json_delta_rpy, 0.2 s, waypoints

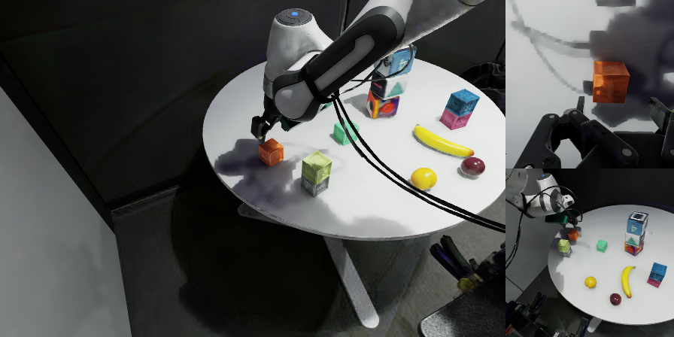R 747 242 104, 23 4 -97, -19 98 0, 79. Camera 152 533 657, 65 -24 -72, -42 -90 -9

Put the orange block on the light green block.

{"arm": {"position": {"x": 16.9, "y": 6.0, "z": -17.6}, "rotation": {"roll": 0.6, "pitch": -1.4, "yaw": -0.5}, "grip": 0.91}}
